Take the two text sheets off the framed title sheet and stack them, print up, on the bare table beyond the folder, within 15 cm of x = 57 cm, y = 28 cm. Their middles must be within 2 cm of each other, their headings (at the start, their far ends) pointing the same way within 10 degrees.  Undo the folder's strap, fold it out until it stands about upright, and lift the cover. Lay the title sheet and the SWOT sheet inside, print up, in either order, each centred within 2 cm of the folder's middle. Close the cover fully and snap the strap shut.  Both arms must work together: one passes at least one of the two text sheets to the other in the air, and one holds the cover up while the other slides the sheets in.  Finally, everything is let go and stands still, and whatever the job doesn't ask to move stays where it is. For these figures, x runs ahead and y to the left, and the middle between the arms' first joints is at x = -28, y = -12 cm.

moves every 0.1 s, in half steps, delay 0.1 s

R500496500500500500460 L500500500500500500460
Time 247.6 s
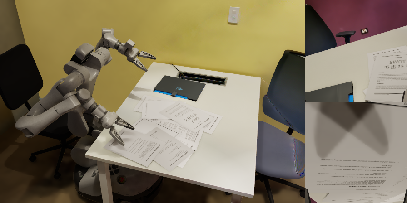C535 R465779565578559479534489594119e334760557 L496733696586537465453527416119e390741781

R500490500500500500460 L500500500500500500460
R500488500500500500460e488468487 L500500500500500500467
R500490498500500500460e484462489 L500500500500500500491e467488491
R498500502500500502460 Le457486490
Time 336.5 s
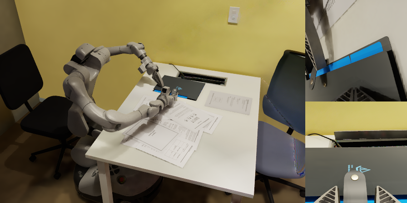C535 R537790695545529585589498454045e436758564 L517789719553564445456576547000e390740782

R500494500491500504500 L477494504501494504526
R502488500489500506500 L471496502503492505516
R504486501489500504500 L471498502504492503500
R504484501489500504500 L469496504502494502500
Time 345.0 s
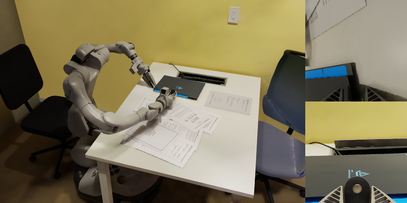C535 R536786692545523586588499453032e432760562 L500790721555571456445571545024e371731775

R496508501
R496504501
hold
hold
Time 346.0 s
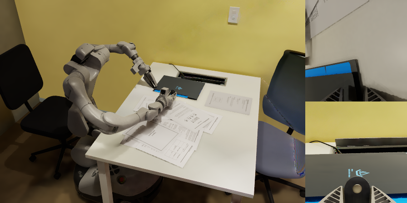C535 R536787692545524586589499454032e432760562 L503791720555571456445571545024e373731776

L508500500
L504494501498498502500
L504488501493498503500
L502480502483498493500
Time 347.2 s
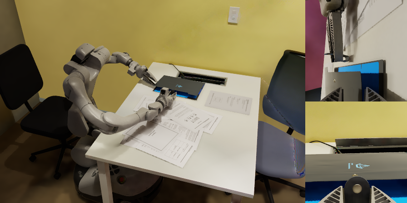C535 R536787692545524586589499454032e432760562 L503784721573529438470595509026e363752761

L510486502487498495500
L506490499492500498500
L504494501
L502494500
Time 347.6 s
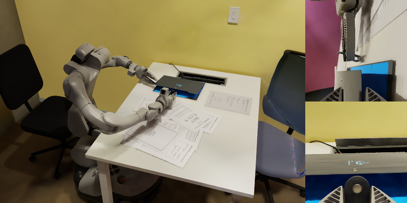C535 R536787692545524586589499454032e432760562 L504782722575520437474597501026e364757758

L500494500
L500496500
L500496500
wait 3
L508490500494498499500
L517480497488498500500
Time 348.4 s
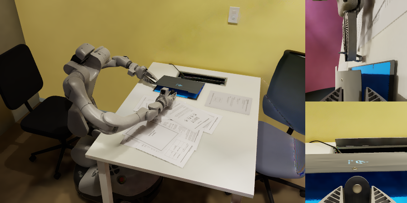C535 R536787692545524586589499454032e432760562 L505781722575519436475597499026e364758758

L518480500487498502500
L515480505487498504500
L511480508484498507500
L508482510484500509500
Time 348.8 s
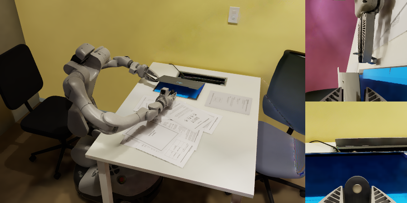C535 R536787692545524586589499454032e432760562 L508775721575513435474596489026e366757760

L505494507490500508500
L504494509492500509500
L506484511488500508500
L506482513488500508500
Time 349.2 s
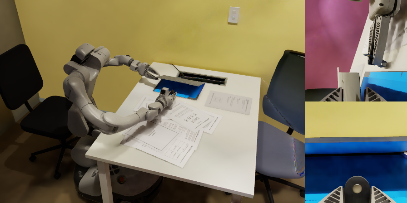C535 R536787692545524586589499454032e432760562 L509771723575510434470593480026e367753764

L506486513488500508500
L505486515488500510500
L507486516488500510500
L507486516488500510500
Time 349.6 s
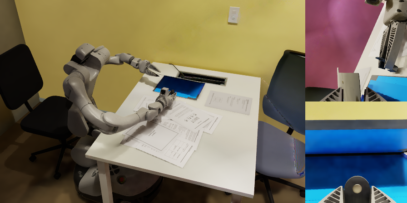C535 R536787692545524586589499454032e432760562 L510766725574506433466589471026e369749768

L507486516488498508500
L507488518488498508500
L506486520488500508500
L506486520488500510500
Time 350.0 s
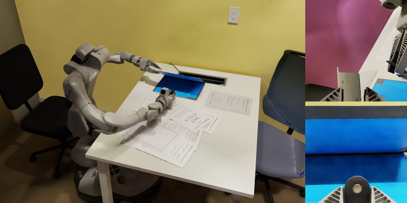C535 R536787692545524586589499454032e432760562 L511762728574503433462584462026e370745771

L507486518488500508500
L509488518488500508500
L510488520488500510500
L508490520488500510500
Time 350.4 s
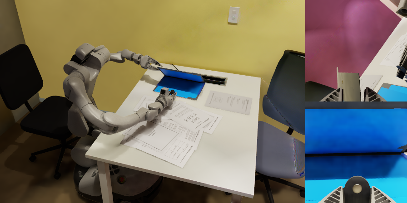C535 R536787692545524586589499454032e432760562 L513757732574499432458578453026e373741774

L509490518488500508500
L504498511495500505500
L501506504
L500506502
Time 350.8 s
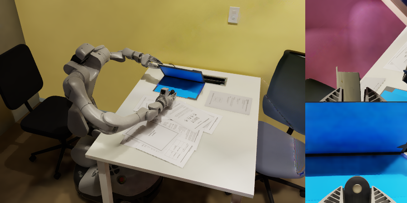C535 R536787692545524586589499454032e432760562 L514755734574498432455573448026e374739776

L502504502
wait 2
R500500500500500500519
R500500500500500500519
R500500500500500500512
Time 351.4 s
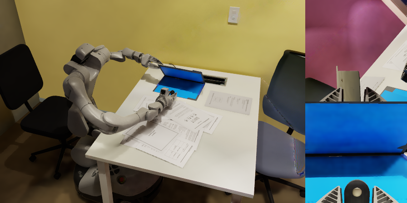C535 R536787692545524586589499454043e432760562 L514755734574498432454573449026e374739776

hold
hold
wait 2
R496498489
R490496480
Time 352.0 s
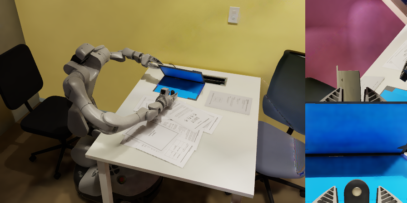C535 R535787691545524586589499454049e432760561 L514755735574499432454573449026e374739776

R489494473
R491492474
R492484476
R492478478
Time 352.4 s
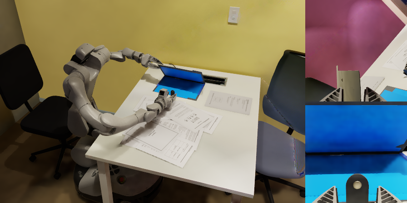C535 R533786687545524586589499454049e429759558 L514755735574499432454573449026e374739776

R492476478
R494474478
R497478483
R498476487
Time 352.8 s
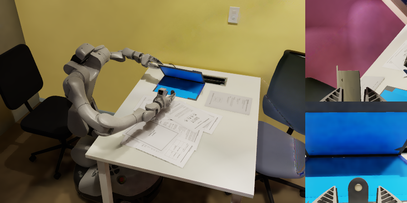C535 R531783683545524586589499454049e427756554 L514755735574499432454573449026e374739776

R498470489
R500466490
R500466488
R502474490
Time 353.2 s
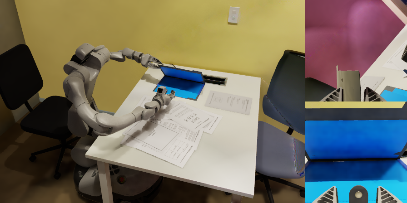C535 R530778682545524586589499454049e426754552 L514755735574499432454573449026e374739776

R503474494500500500469
R503470496500500500469
R502476498500500498487
R502488498
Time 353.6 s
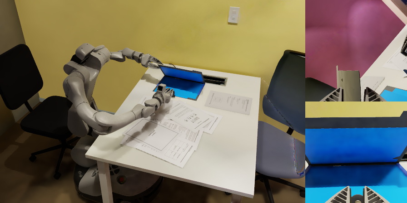C535 R530774681545524586589499454016e427752551 L514755735574499432454573449026e374739776

R502494498
R502494498
R503494496
R502494498
R502496500
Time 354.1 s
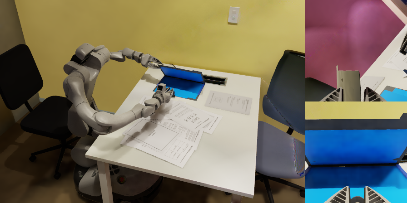C535 R530773681545524586589499454017e427752550 L514755735574499432454573449026e374739776

hold
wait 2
R500496500e500500500
R500488500502500498500e496504499
R496478497505500495500e492510498
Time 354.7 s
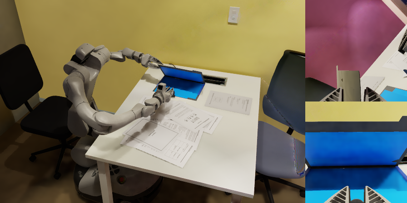C535 R531771681545523586589499454017e426752550 L514755735574499432454573449026e374739776

R493470495505498493500e486518499
R491460492508498489500e482524500
R488460487509498487500e476530499
R485454481509498485500e471534500
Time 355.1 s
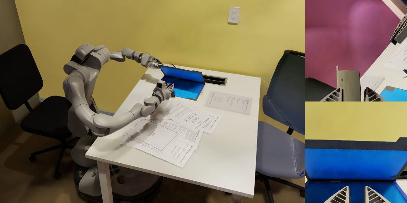C535 R530762680546515587589495454017e424755550 L514755735574499432454573449026e374739776

R485450471509500483500e465536499
R483452462510500482500e461538501
R481454453508500479500e455540499
R479460443504502478500e449540498
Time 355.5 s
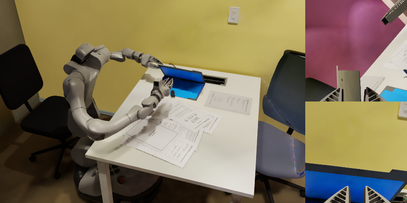C535 R528748673547502588587485454017e418761550 L514755735574499432454573449026e374739776

R474468436500504478500e444538497
R469480431496506477500e438536496
R466494426492508476500e434532495
R462508423486508477500e429528496
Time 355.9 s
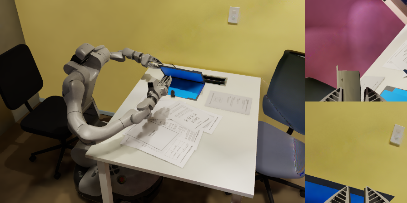C535 R524737658550493586581468451017e407768550 L514755735574499432454573449026e374739776

R456520422482508478500e427524496
R452534423478508479500e424518495
R449548427471508480500e422512493
R448560431465508483500e422506493
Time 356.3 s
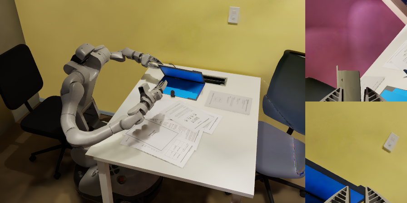C535 R516736641554495584569446452017e394771548 L514755735574499432454573449026e374739776

R444572434460508486500e420498492
R441584437455508489500e420492492
R440594441453506493500e422486493
R440598441450504496500e428478492
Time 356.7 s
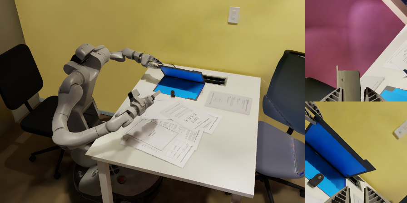C535 R506746626560512579557425468017e379770546 L514755735574499432454573449026e374739776

R439600439447502498500e433472491
R437600439445500499500e438468492
R437598439444498503500e443464491
R439594437446498506500e451460490
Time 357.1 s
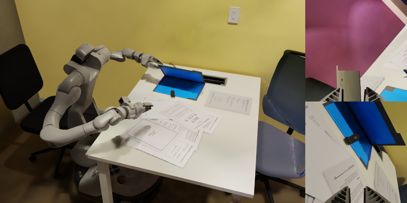C535 R495762612563538567553415498017e366764544 L514755735574499432454573449026e374739776

R442586433446496506500e455460491
R442580433448496506500e461460492
R446568434448496506500e467458493
R447564437451494509500e473458493
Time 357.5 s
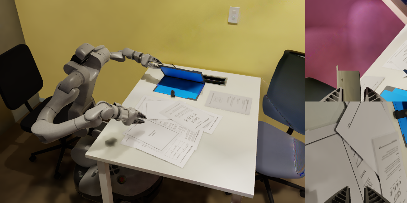C535 R485775597563562548553421531017e358756542 L514755735574499432454573449026e374739776

R453552438455494510500e481460492
R459540439458494508500e485464493
R466530444460494506500e487466495
R471524449464496505500e491470496
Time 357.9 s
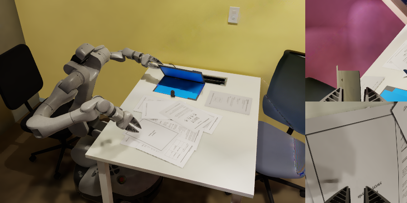C535 R477782583559576527554437556017e355748541 L514755735574499432454573449026e374739776

R474518458471496504500e493476496
R478514465475496505500e494480497
R483512470481496504500e498482498
R490508478485496503500e498488498
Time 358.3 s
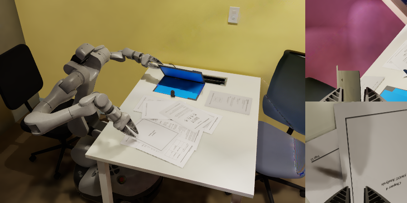C535 R473784575557581513554451569017e353744540 L514755735574499432454573449026e374739776

R493508486491498502500e498492500
R498504491e498496500
R496506497
R498504498
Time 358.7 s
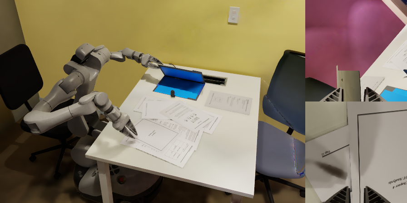C535 R472784573556582510553455572017e353742540 L514755735574499432454573449026e374739776

R498504498
R499504496
hold
hold
hold
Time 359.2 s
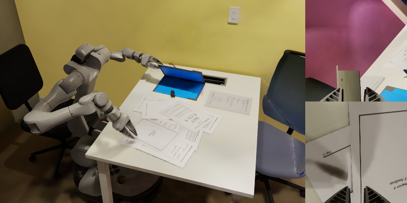C535 R472785572556582510553455572017e353742540 L514755735574499432454573449026e374739776

R504508503
R505512505
R504516509
R504514509500498500500
R504514509
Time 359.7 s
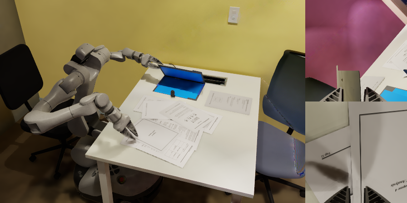C535 R473787573557582509553455572017e353742540 L514755735574499432454573449026e374739776

R504512509
R503510507
R501510504
R501510504e500490498
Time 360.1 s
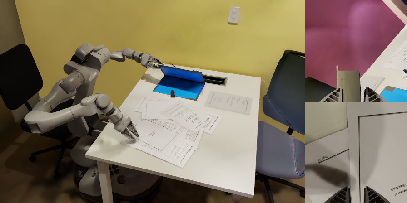C535 R474789574557582510552455573017e353742540 L514755735574499432454573449026e374739776

R501510504e500490498
R497512504
R500508502
R502508502
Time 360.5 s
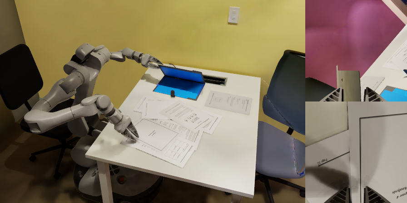C535 R474790575556582510552455573017e353741540 L514755735574499432454573449026e374739776

R501508504
R501506504
R499506504
R501506504
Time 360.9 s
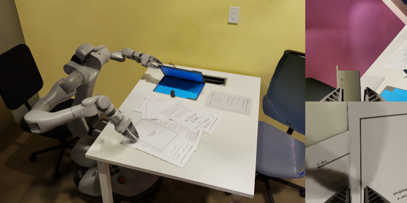C535 R474791575556582510552455573017e353741540 L514755735574499432454573449026e374739776

R503504505
R503502505
R500502502
R498504500
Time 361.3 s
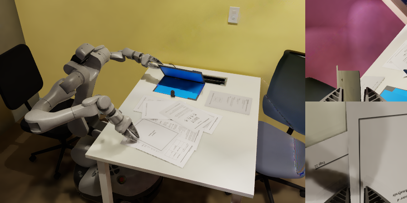C535 R475792575556582510552455573017e353741540 L514755735574499432454573449026e374739776

R496504499500498502496
R496504499
R496504497502500500494
R496504499
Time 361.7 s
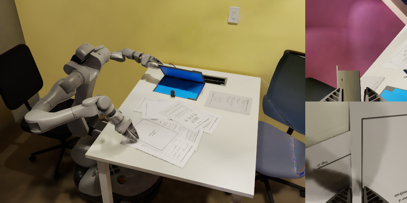C535 R474792575556582510552456573012e353741540 L514755735574499432454573449026e374739776

R498504500500500500490
R500504500500500500491
R500504502500500500493
R498502502500500500493
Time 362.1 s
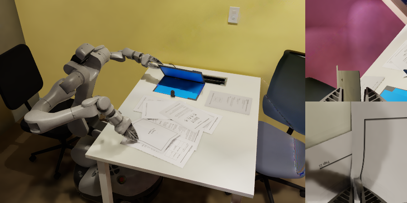C535 R474792574556582510552455573008e352741540 L514755735574499432454573449026e374739776

R498502502502500502493
hold
hold
hold
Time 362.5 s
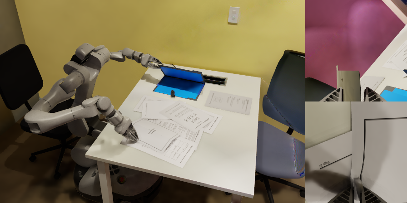C535 R474793574556582510552456573008e352741540 L514755735574499432454573449026e374739776

hold
R500494502509500494493
R500488500517500487493
R501488496522502484493
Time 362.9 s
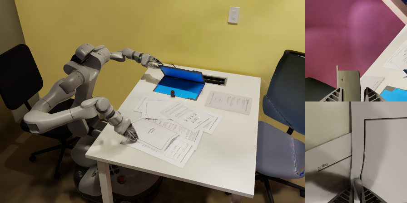C535 R474792575558580514550451571008e350743541 L514755735574499432454573449026e374739776

R502492492522502482493
R500494492522502482493
R498494491522502484493
R500486492512502490493
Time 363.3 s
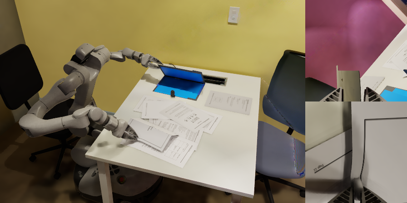C535 R474790576567569526543434562008e342751547 L514755735574499432454573449026e374739776

R502476492
R503466496
R503466496
R505466497
